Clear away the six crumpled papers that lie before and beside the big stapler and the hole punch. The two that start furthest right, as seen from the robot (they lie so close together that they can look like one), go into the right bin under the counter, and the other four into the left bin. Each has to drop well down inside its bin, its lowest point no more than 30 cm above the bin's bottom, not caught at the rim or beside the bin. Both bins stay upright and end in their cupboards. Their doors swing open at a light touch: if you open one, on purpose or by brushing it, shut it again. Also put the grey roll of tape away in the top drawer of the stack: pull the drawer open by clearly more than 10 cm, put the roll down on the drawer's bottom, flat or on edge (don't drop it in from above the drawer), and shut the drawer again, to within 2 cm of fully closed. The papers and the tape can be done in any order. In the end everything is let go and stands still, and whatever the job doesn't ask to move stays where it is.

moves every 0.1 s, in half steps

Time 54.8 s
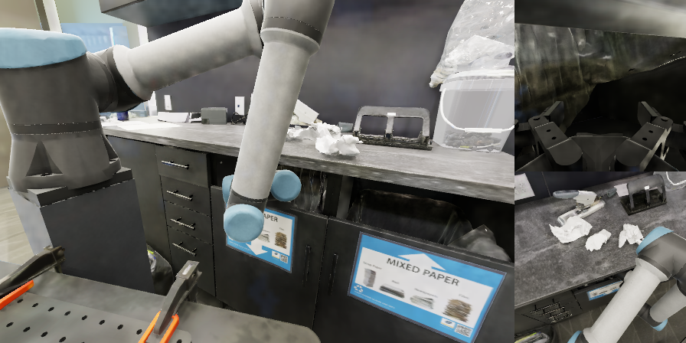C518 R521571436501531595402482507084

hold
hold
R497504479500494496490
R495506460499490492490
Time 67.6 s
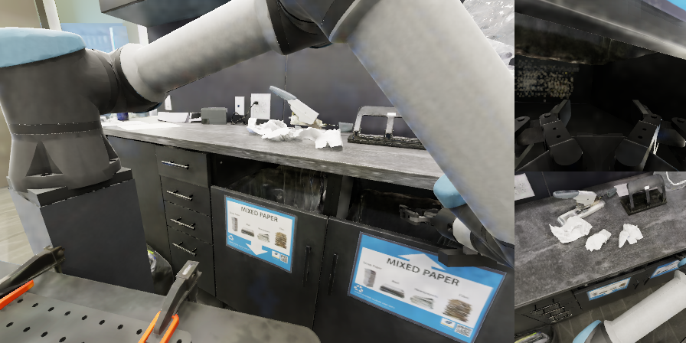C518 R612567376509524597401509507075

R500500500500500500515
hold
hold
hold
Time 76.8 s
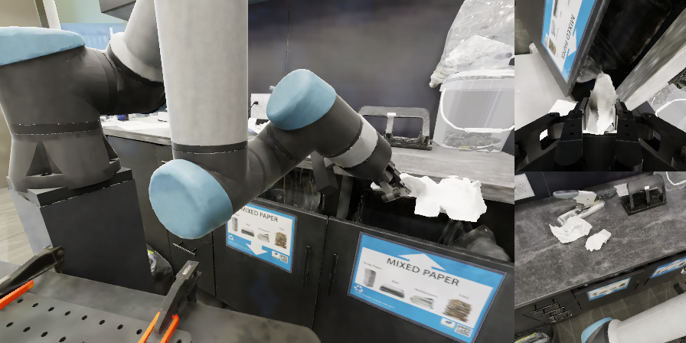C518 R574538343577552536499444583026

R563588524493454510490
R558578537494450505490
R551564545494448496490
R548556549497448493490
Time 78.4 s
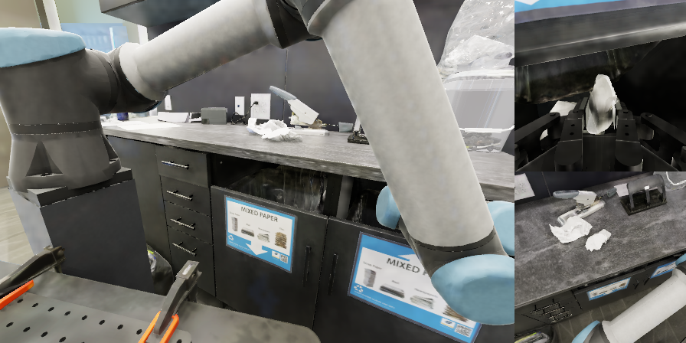C518 R610571378523541588410473536026

R499504503
hold
hold
hold
hold
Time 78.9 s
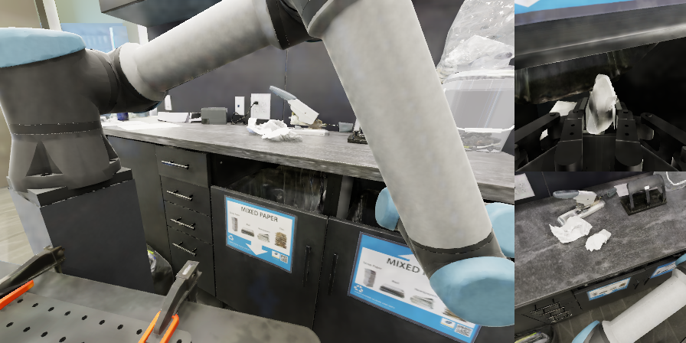C518 R610572379523540589411473535026

hold
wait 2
R500500500500500500540
R500500500500500500540
R500500500500500500540
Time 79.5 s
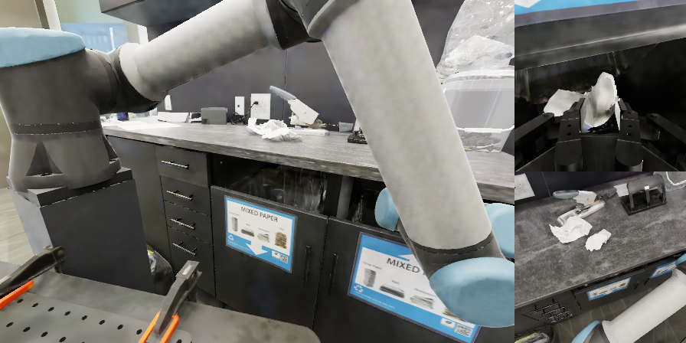C518 R610572379523540589411473535040

R500500500500500500540
R500500500500500500539
R500500500500500500527
R500500500500500500516
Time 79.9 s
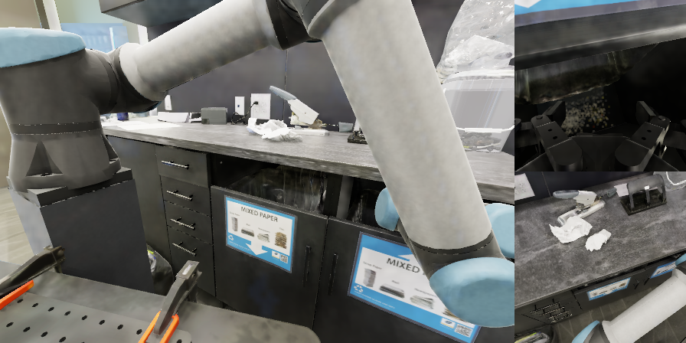C518 R610572379523540589411473535081

hold
hold
hold
hold
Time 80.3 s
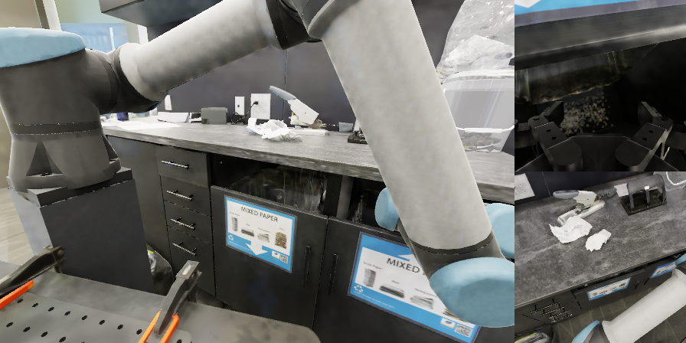C518 R610572379523540589411473535085

hold
hold
hold
hold
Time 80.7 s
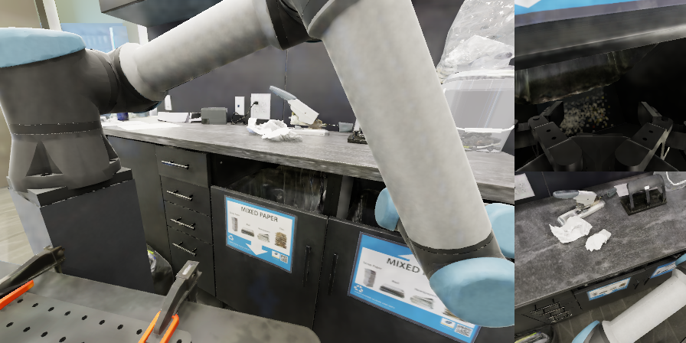C518 R610572379523540589411473535085

hold
hold
hold
hold
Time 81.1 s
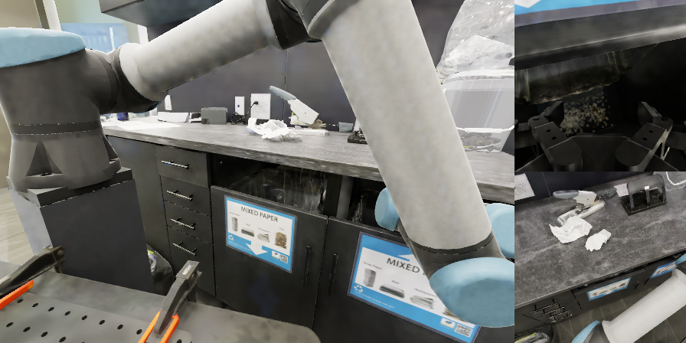C518 R610572379523540589411473535085

hold
hold
R480496489
R459492481498498501500
R426480467497498499500
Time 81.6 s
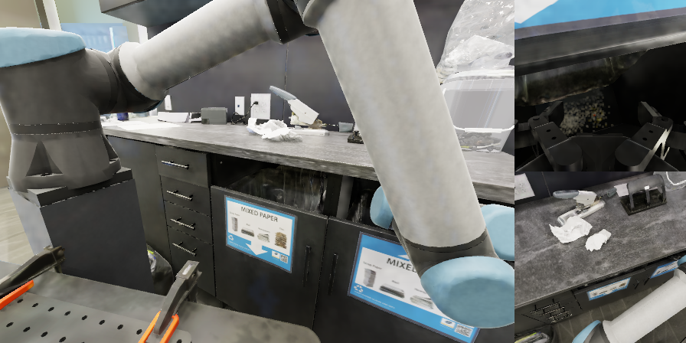C518 R605571377522541589410473535085

R408470462495498498500
R390456460491500495500
R382448463485502496500
R375436471480504496500
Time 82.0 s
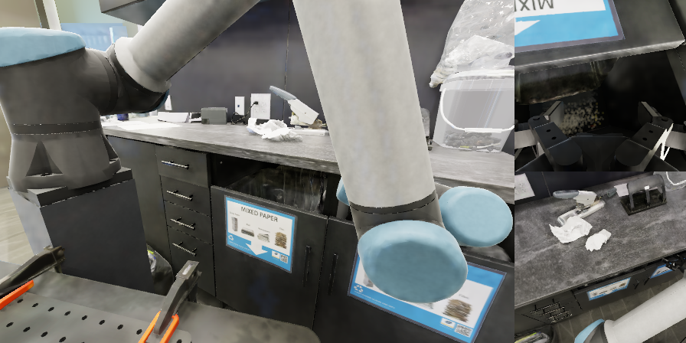C518 R585564370523546586410477537085

R375430475479506496500
R385420488479510496500
R394416497481514497500
R405410518485516500500
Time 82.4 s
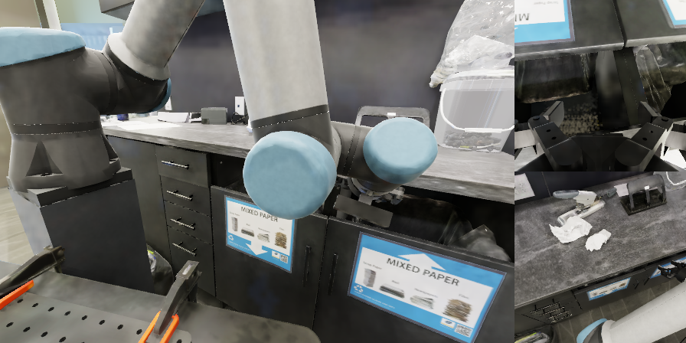C518 R566552369528555579412483544085

R409406532487518499500
R423406552488516499500
R427410566490514498500
R437422585491508500500
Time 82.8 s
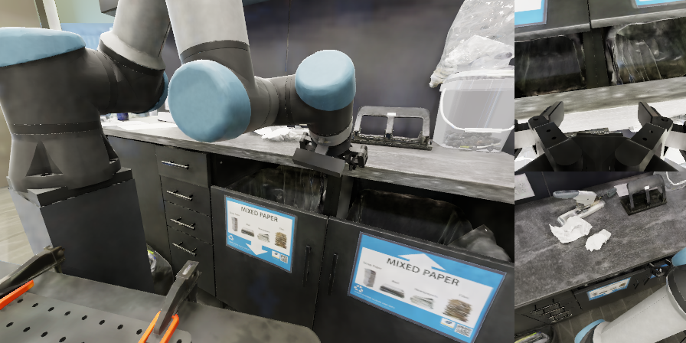C518 R550534379537560571417487554085

R440432595492506501500
R444444610493500503500
R444450619494498505500
R444458630493494508500
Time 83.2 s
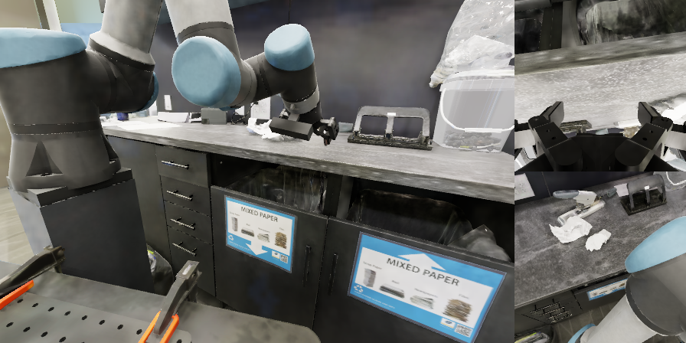C518 R540524399536564568417488555085

R443460633493494510500
R444464635495494509500
R446464634494494507500
R449466635494494507500
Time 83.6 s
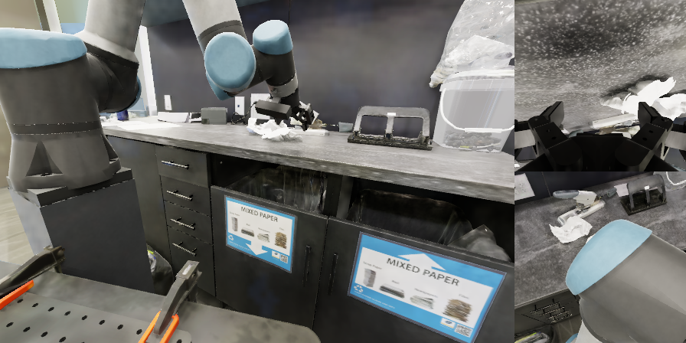C518 R530518424529569567416485552085

R449464635494494505500
R449466630495494504500
R452466627497496503500
R459470608497496503500
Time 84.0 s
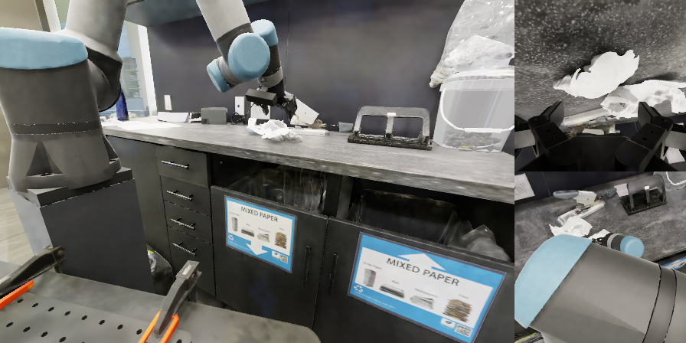C518 R521512447524571566414484549085

R465474593
R474482564
R482486548
R491492524
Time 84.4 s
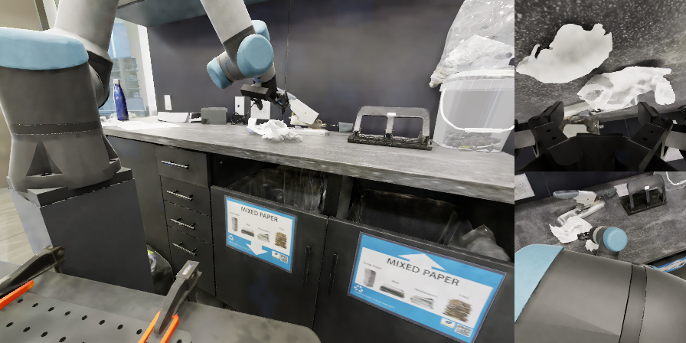C518 R516509459524572566414484548085

R497496508
R500500500
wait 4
R505514511498498501500
R509528525
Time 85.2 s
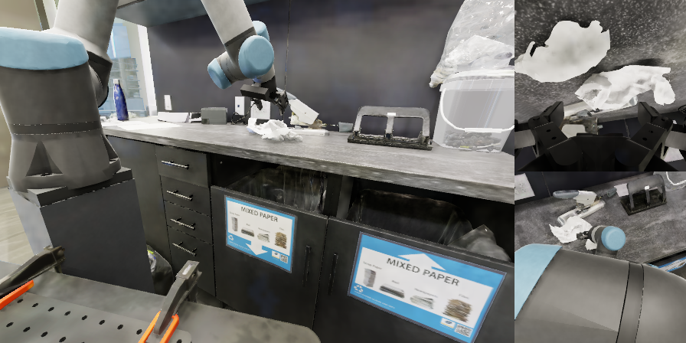C518 R516510461523572565414484548085

R517550543
R519560553
R518560551
R515550544
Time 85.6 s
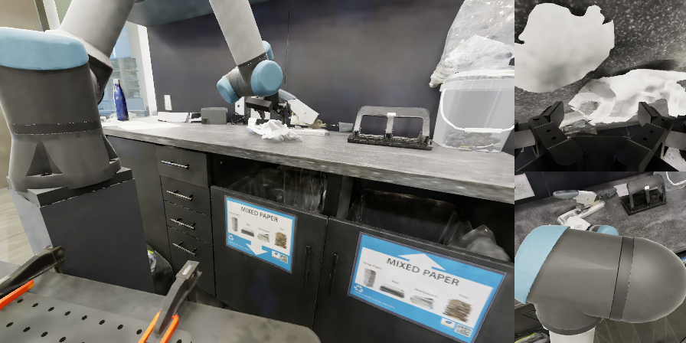C518 R520520470523572565414484548085

R512536532
R510530526
R504516514
R501508506
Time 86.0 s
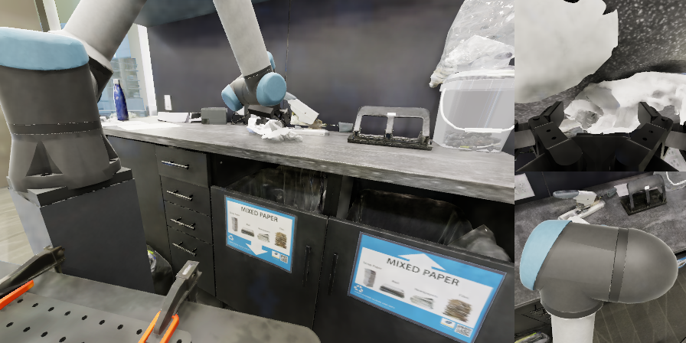C518 R521525474523572565414484548085

hold
hold
R500502500500498500460
R500502500500498500460
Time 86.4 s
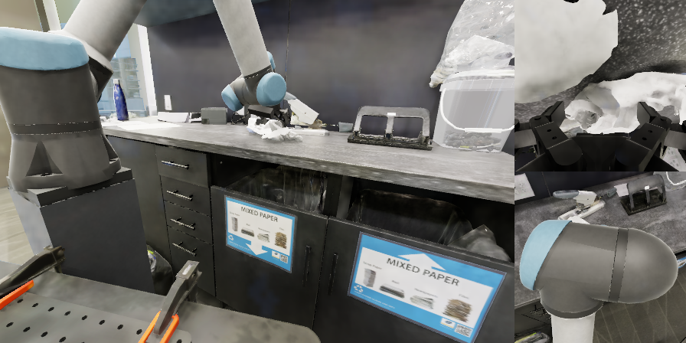C518 R521525474522572565413484547076

R500502500500500500460
R500500500500500500460
R500500500500500500460
R500502500500498500460
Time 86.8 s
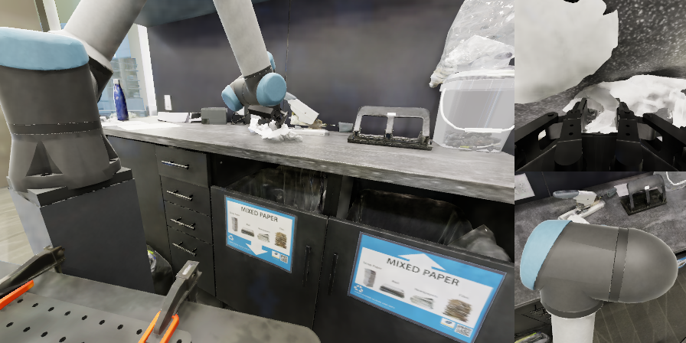C518 R521525474522572565413484547029

R500500500500500500471
R500500500500500500471
R500500500500500500471
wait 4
R500478500
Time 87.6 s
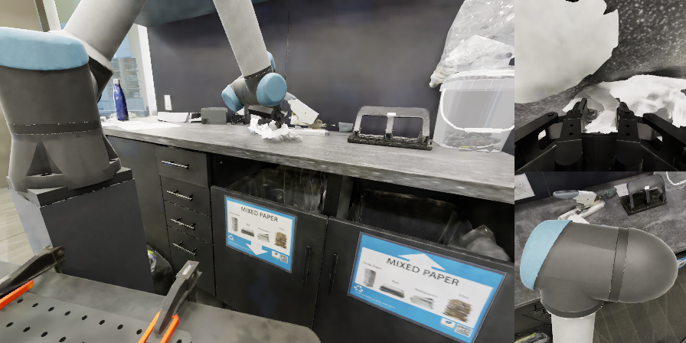C518 R521525474522572565413484547029

R500454500
R500442500
R500446500
R501466502
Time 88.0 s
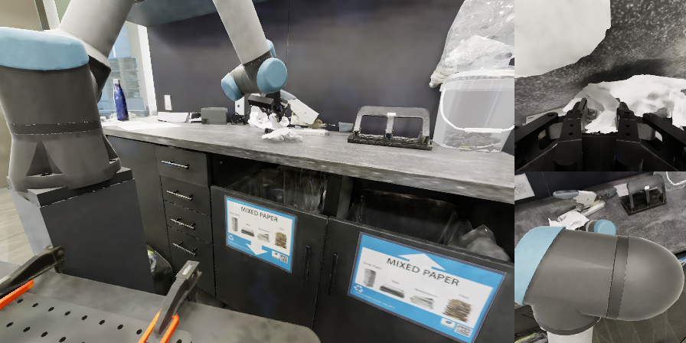C518 R521516474522573565413484547029

R503482501
R503494501
R501496502
R501496502
R501496502
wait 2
R492492493504492498490
R483488486506482499490
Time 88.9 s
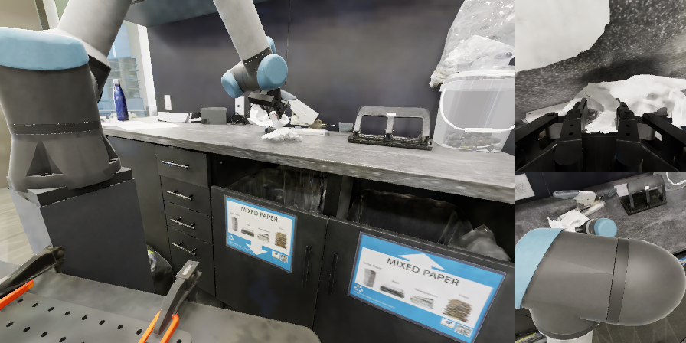C518 R520515473521572567412484545029

R465482465513466501490
R453478453516456502490
R438484420514446507490
R431490400510442508490
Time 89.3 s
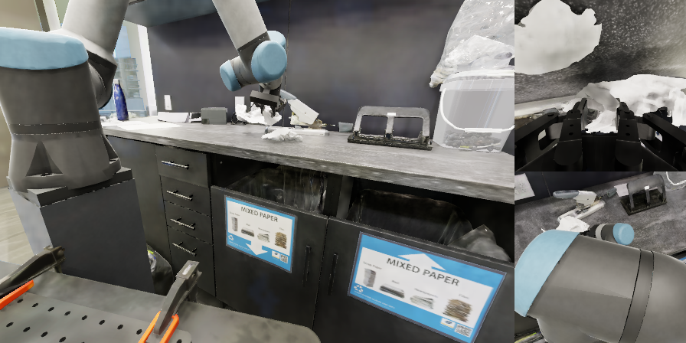C518 R511511463498566575404479516029

R429502385507446510490
R433508385504450509490
R434514383501450508490
R432514379503448507490
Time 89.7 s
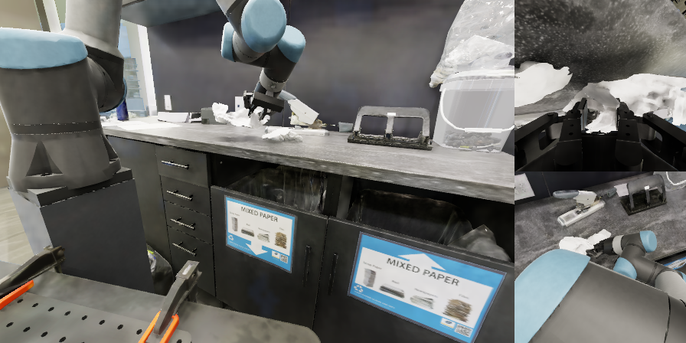C518 R499513441469563571405473483029

R433516375509444505490
R433518370511442506490
R438524368514440502490
R443530368512440503490
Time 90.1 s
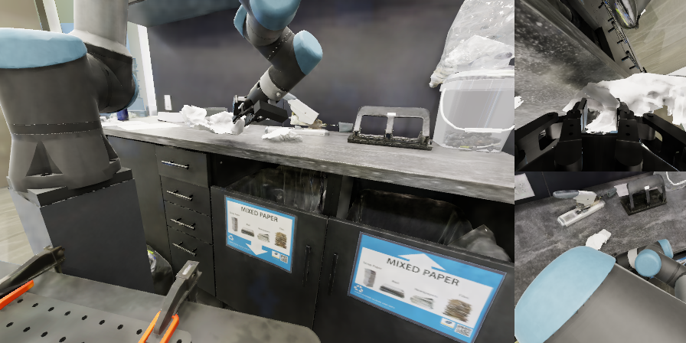C518 R487516418443557559419472448029

R457552375505450502490
R466570381498458501490
R491596407486484498490
R508612426479502496490
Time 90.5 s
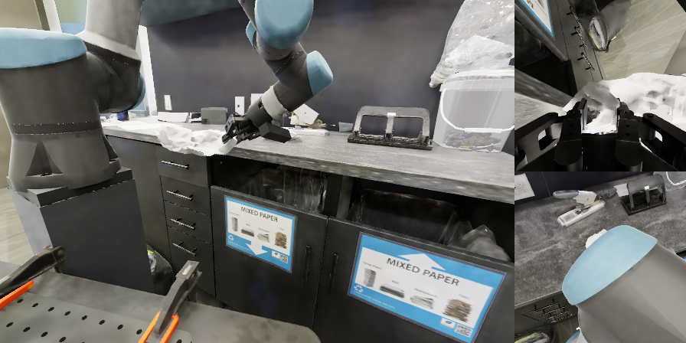C518 R483530398432559544432471433029

R536618462476532495490
R549616482482546495490
R563598509492558497490
R565586519499560498490
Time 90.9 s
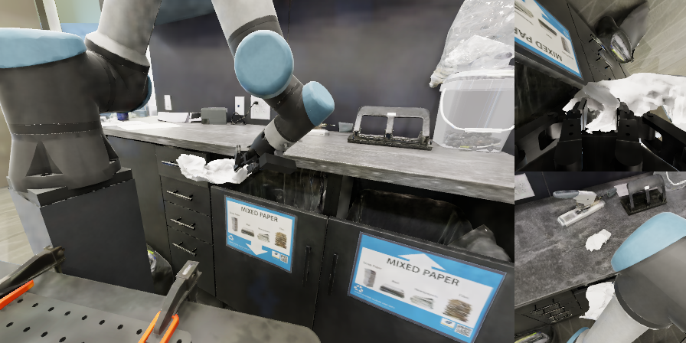C518 R493549395449566555415468458029

R577572535509566500490
R586570545515570500490
R586560554522566501490
R579552554527558501490
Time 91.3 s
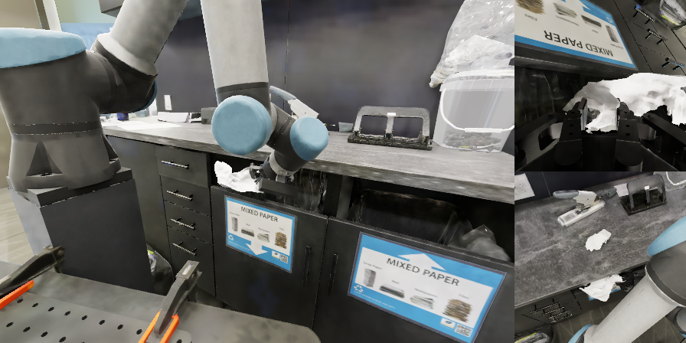C518 R509561403477560577404472494029

R570542558529546500490
R564538559530538499490
R555532563527528497490
R550528563524522496490
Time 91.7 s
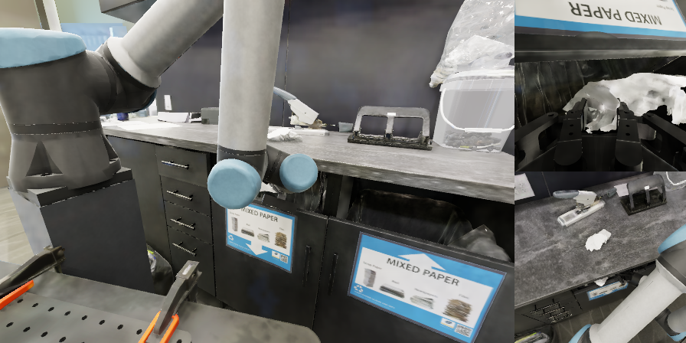C518 R522567414498545589404473511029

R535520554517514494490
R525516541513508494490
R510508522505502498490
R502506510
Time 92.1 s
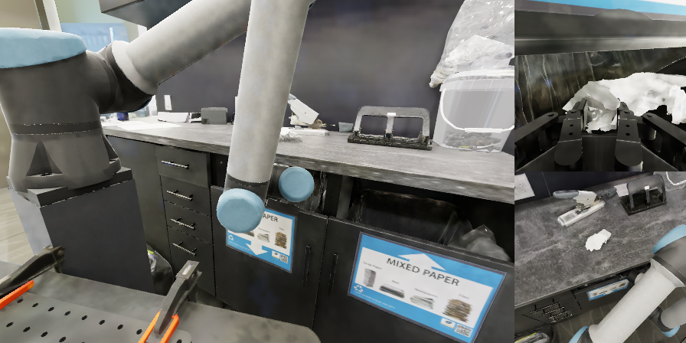C518 R526570421504538592404475514029

R496502502
R496502502
R496502502
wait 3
R498500501500500500540
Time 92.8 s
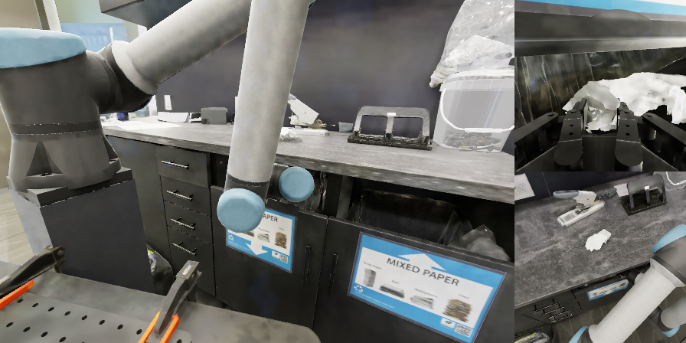C518 R526570421503538592404475514029

R498500501500500500540
R498500501500500500540
R498500501500500500540
R500500500500500500536
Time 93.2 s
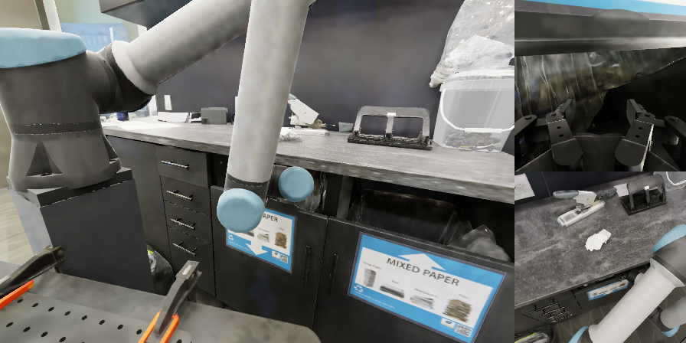C518 R526570421503538592404475514066

R500500500500500500524
R499500498500500500513
hold
hold
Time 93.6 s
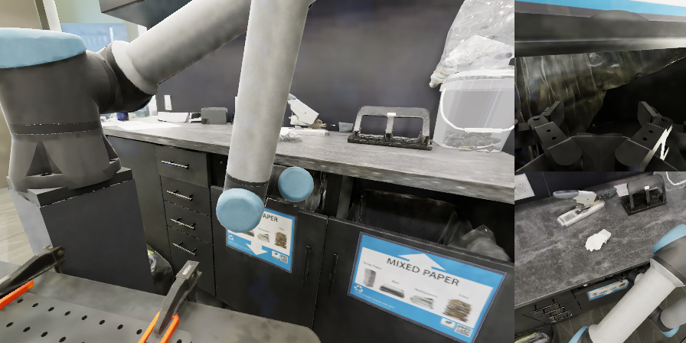C518 R526570421503538592404475514084

hold
hold
hold
hold
R491492480504504500500
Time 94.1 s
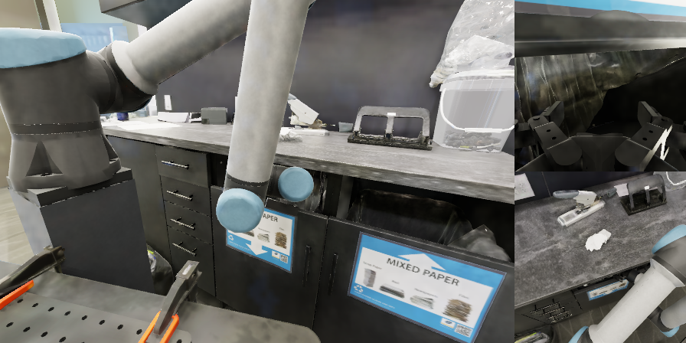C518 R526570421504538592404475514084

R479484459508506499500
R469460422511514500500
R467440398512518501500
R474416384510524502500
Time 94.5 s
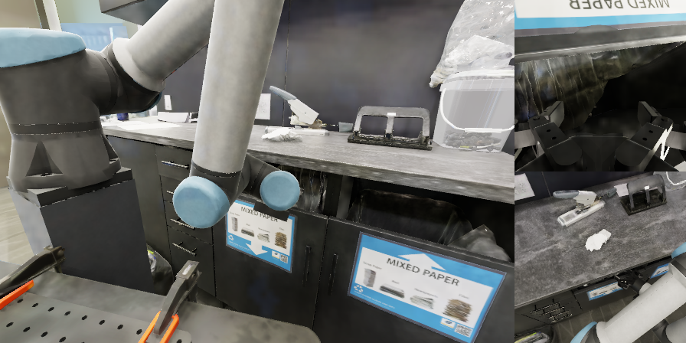C518 R520562407512532594406473521084

R482406387508524499500
R491392412503516483500
R496384434499508468500
R500384480490492449500
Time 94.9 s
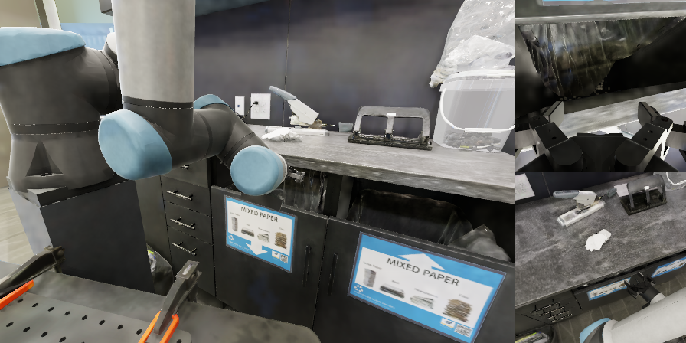C518 R518543392523528593406484529084

R500392509485484441500
R498410549478468437500
R498426569472460438500
R500442588467450440500
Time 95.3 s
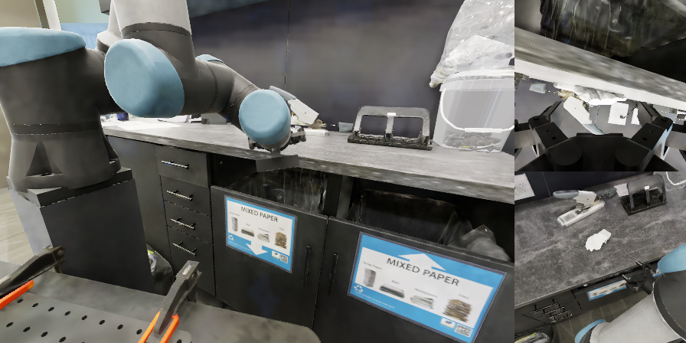C518 R518527400516534593403524508084

R502450591465450441500
R506458592463448442500
R508462591463450442500
R516466589460450441500
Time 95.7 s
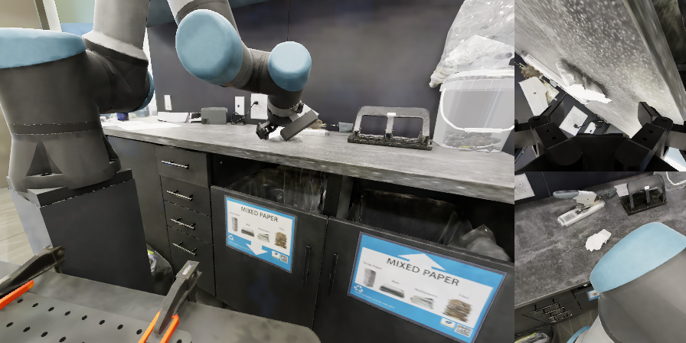C518 R519520417502552586422554470084

R520466589459450442500
R528468586456450441500
R531468585457452443500
R532470571464460450500
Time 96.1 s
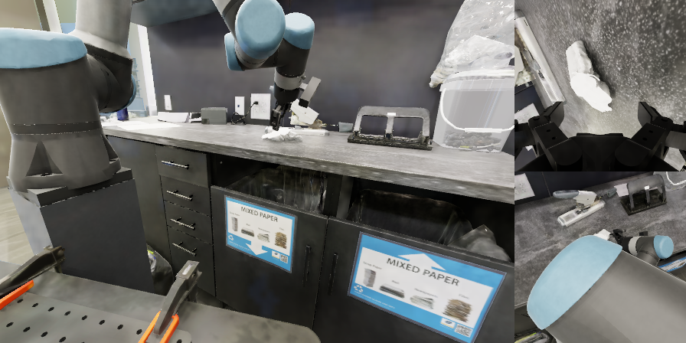C518 R524515432500573569458563434084

R529472559468466457500
R524478539477476469500
R518482531483482477500
R512490517492492488500
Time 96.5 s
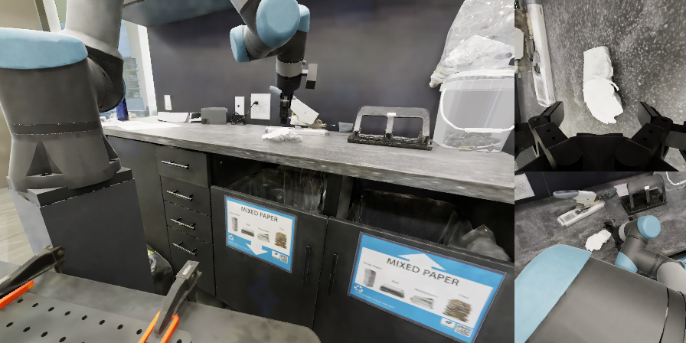C518 R528511439505581558480558421084

R506494508496498495500
hold
hold
R502498504
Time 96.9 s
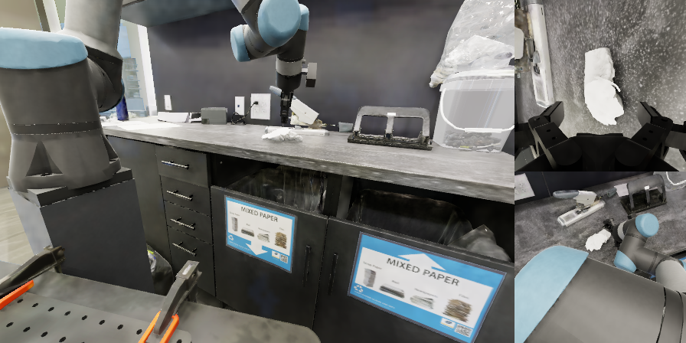C518 R528511439506582557481557420084

R502498504
hold
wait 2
R502516510
R504532523
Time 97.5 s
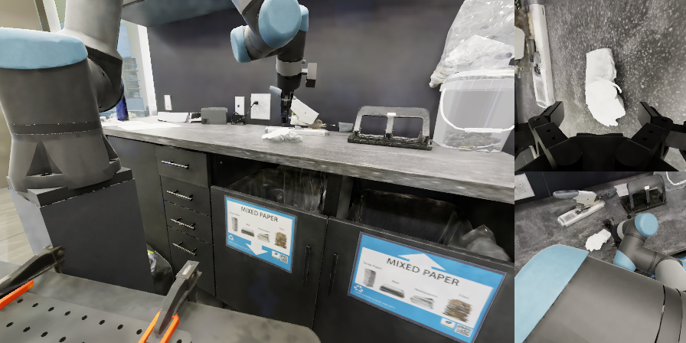C518 R528513441506582557481557420084

R505556540
R506568548
R504566544
R506556537
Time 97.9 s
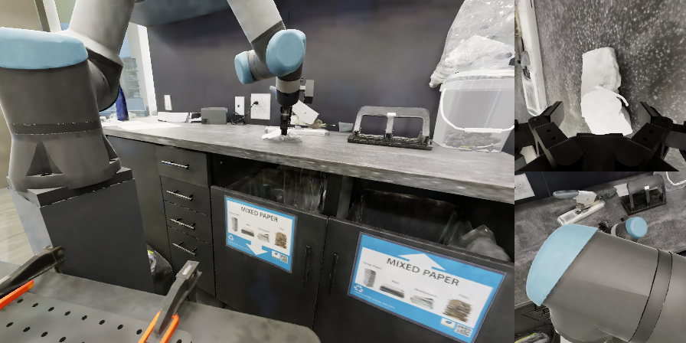C518 R529524448506582557481557420084

R503540527
R504534523
R500518511
R500508504
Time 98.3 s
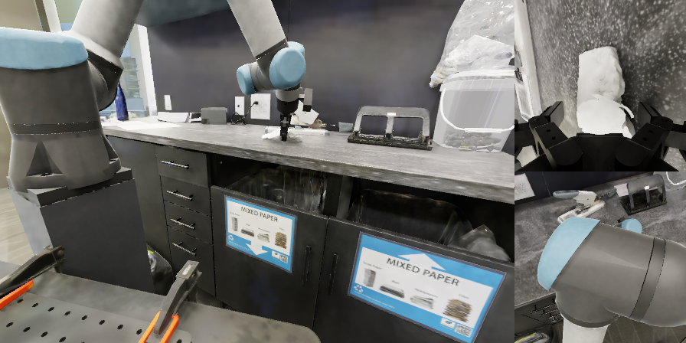C518 R530529452506582557481557420084

hold
hold
R500500500500500500460
R500500500500500500460
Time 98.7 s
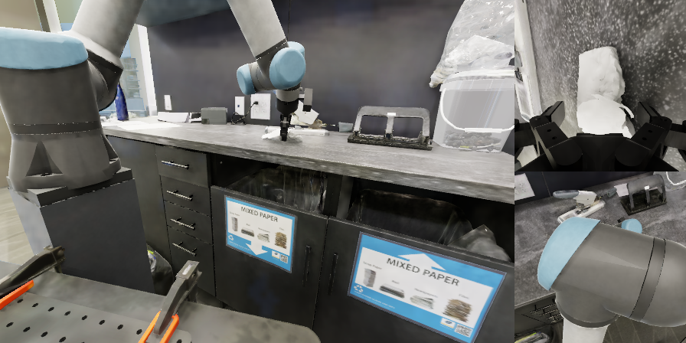C518 R530529452506582557481557420076

R500500500500500500460
R500500500500500500460
R500500500500500500460
R500500500500500500460
